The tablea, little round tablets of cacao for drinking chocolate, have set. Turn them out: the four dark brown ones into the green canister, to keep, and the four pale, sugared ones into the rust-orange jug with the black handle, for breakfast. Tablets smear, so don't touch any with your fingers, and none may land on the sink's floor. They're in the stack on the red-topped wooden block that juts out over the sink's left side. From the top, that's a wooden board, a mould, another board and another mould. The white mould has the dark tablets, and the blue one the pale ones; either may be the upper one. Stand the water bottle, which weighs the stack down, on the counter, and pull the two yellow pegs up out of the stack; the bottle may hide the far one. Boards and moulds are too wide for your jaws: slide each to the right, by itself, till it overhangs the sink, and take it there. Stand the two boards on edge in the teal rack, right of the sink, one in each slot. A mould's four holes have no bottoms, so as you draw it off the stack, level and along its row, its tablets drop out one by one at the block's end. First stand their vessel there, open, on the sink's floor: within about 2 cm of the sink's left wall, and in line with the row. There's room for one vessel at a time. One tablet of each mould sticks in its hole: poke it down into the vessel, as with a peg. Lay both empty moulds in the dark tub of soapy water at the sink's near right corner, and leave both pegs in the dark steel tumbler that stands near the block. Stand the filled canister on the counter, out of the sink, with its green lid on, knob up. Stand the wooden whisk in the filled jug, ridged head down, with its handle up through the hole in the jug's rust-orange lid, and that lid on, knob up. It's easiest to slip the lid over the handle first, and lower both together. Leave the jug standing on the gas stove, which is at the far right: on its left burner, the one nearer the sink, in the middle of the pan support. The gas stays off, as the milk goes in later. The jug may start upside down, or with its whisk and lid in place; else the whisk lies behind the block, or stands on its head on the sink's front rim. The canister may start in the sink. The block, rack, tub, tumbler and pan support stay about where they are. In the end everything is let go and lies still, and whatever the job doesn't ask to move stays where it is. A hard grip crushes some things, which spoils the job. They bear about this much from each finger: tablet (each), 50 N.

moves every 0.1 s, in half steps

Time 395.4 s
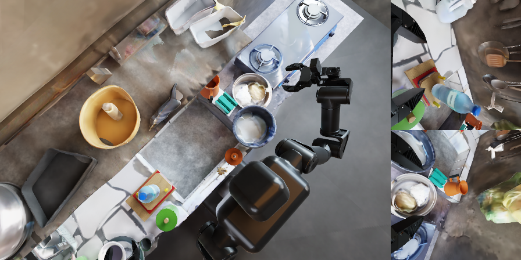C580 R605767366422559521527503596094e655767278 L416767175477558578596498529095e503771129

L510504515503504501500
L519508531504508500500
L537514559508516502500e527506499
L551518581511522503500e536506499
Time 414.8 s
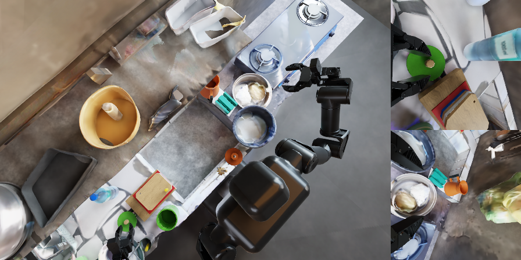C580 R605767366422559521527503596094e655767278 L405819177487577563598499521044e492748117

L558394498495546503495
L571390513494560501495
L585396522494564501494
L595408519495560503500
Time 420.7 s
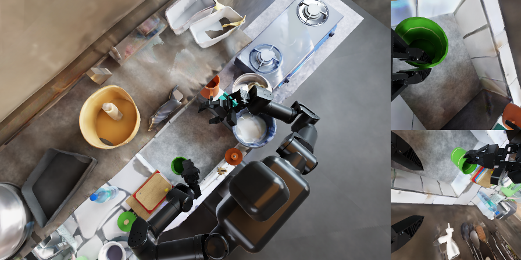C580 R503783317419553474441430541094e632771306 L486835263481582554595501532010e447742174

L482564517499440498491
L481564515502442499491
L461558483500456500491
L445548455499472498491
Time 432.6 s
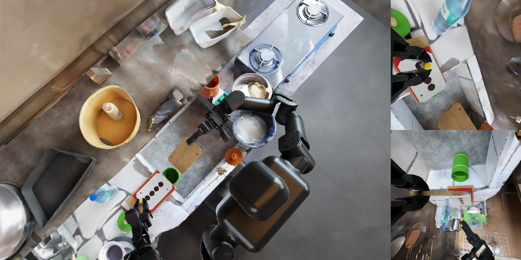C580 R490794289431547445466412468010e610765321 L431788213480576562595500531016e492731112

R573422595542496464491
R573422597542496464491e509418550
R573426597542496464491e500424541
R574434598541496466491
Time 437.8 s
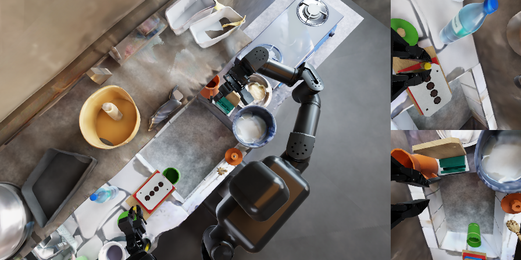C580 R524784341464592485432463437028e618732335 L422796204477576560593500536016e494731111

R413516388470504537500 L501522502
R415516387470504537500 L502508504
R418518388470504537500e507562480
R415518387470502537500e498576476
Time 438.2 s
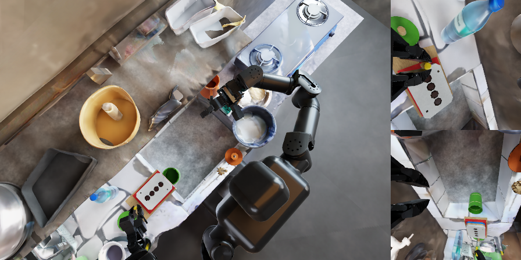C580 R505787319440574469445434450028e620741332 L422798204477577560593500536016e494732111

R413524383468502538500
R417530386469500535500
R421544386469498531500
R422550387469496531500
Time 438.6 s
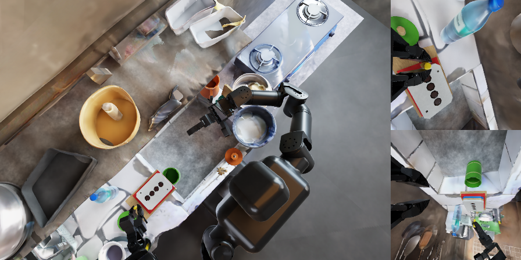C580 R487792296424547456466412466028e614758325 L422798204477577560593500536016e494732111

R427564392470494528506e444600439
R430572397470494524506e433596432
R431576399471494523508
R432580401473492522505
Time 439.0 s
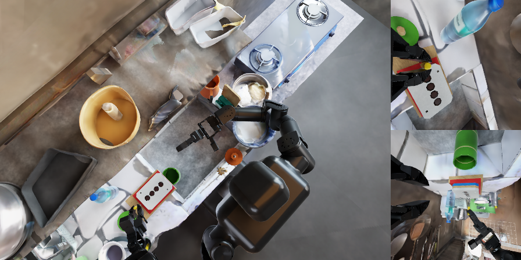C580 R472805275419520445486402484035e600775313 L422798204477577560593500536016e494732111

R438578404474490519506
R440576412476490518500
R454556441484494513500
R468542458490496508500
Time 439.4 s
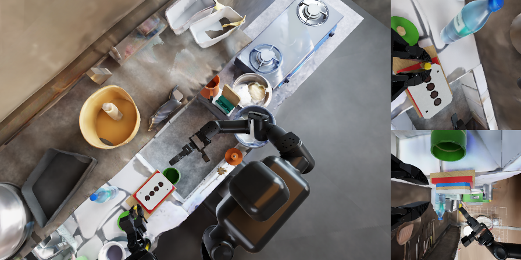C580 R461818259421501438499400499039e582781302 L422798204477577560593500536016e494732111

R483520486
R494508497
R498500505
hold
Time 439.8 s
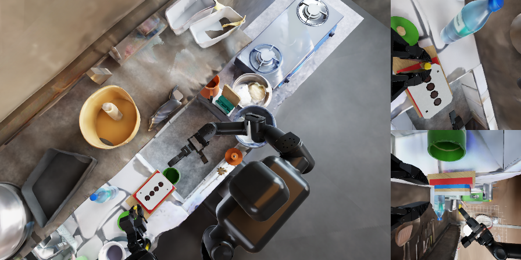C580 R460819257422500438500400500039e579781300 L422798204477577560593500536016e494732111

hold
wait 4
L508500507
L516500516
L525500525
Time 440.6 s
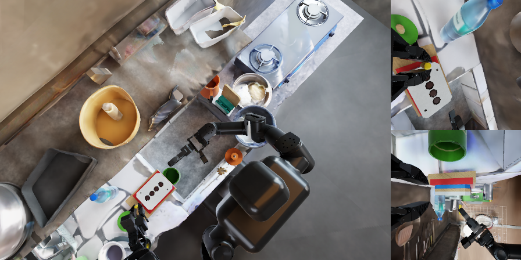C580 R460819257422500438500400500039e579781300 L423798206476577560593500537016e494732111

L529500528
L532500528
L533500532
L531500531
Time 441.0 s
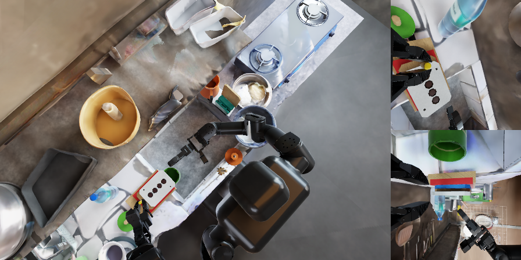C580 R460819258422500438500400500039e579781300 L428798211476577560593501537016e493733112

L532498530
L529500528
L528500526
L518500515
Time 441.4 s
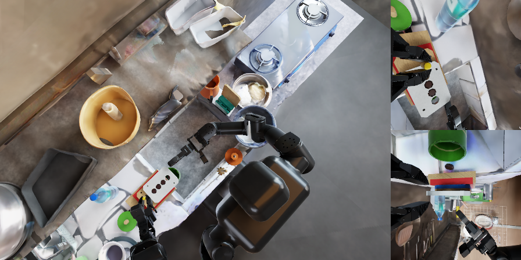C580 R460819258422500438500400500039e579781300 L433798216476576560593501537016e491733113

L510500506
L505500502
L505500502
L503500501
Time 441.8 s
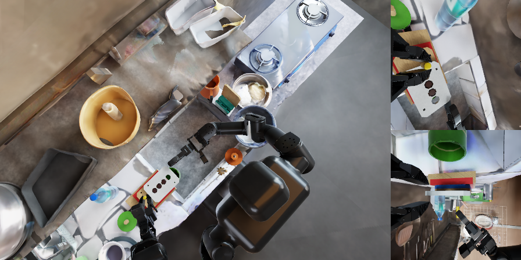C580 R460819258422500438500400500039e579781300 L433798217476577560593500537016e491733113

hold
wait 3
R492500482 L498482496
R483500464 L494466494500504500490
R478500451 L512460518501528502490
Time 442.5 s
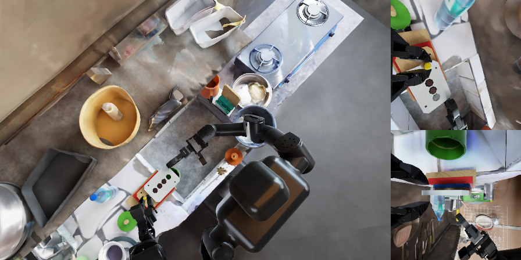C580 R457819254421500438501400500039e577782299 L435794217481577561595499531016e490733113

R476502452 L536468540501548502490
R485504472499500498461 L553484555499556503490
R496502489499500498461 L557496558499556503490
R501502497500500500471 L546502546500542500490
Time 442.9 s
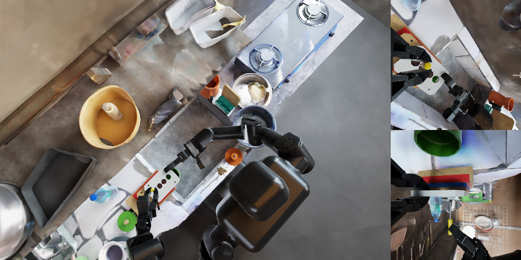C580 R455819249421500438500400500012e575782296 L445790228504576565600500493016e482729116

R501502497500500500489e500494512 L527506529500526500490
R501500497500500500489e500494512 L508504511498512501490
R501500497502498499489
L495502498
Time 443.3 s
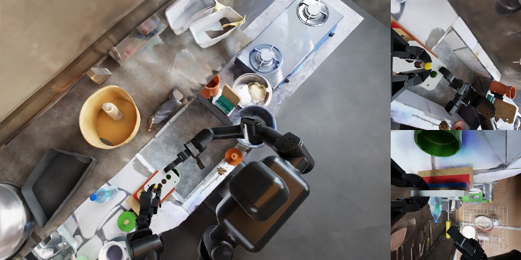C580 R455819249421500438500400500012e575782297 L448791231510576564599500485016e479727118

L495502498
L495502498
hold
hold
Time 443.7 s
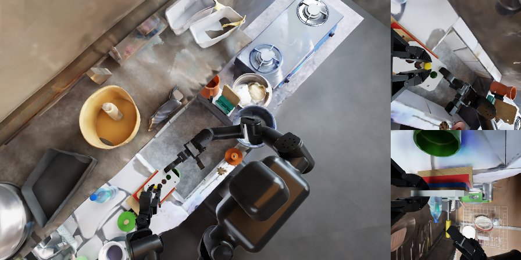C580 R455819249422500438500400500012e575782297 L448791230510577564599500485016e479727118

hold
hold
R508500510
R515500519
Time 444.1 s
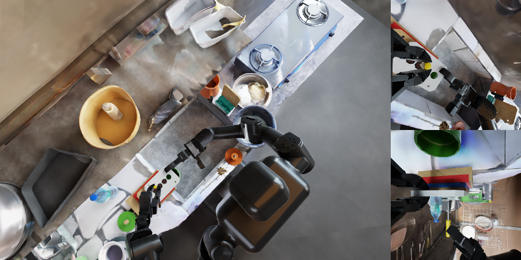C580 R456819250422500438500400500012e575781298 L448791230510577564599500485016e479727118

R518500524500498500490
R519498526
R517498527500498500490
R517498527
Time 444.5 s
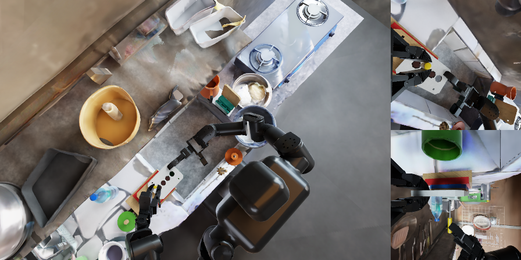C580 R460819254423500436500400500012e578781301 L448791230510577564599500485016e479727118

R510498518
R503498510e499494510
R497498504e495494507
hold
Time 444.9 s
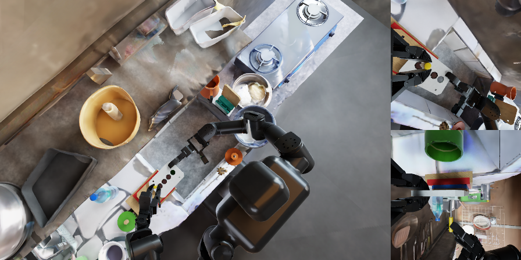C580 R461819256423500436500400500012e578780303 L448791230510577564599500485016e478727118

hold
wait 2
L512500509500502500490
L523500521500504500490
L545502541499510498490
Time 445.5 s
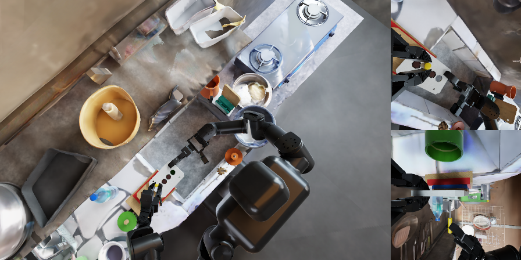C580 R461819256423500436500400500012e578780303 L450791234510577563599500483016e476727120

L560504556500512500490
L557510551500512500490
L547516536499510498490
L523522517
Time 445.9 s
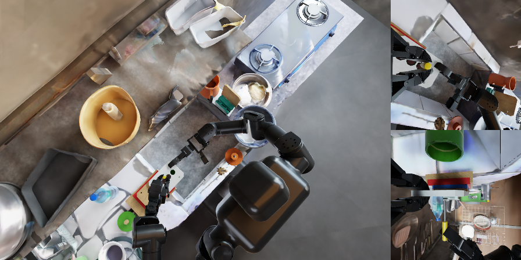C580 R460819256423500436500400500012e578780303 L459793243514577563597501477016e469725125

L512528505
L504532498
L504530498
L503504496
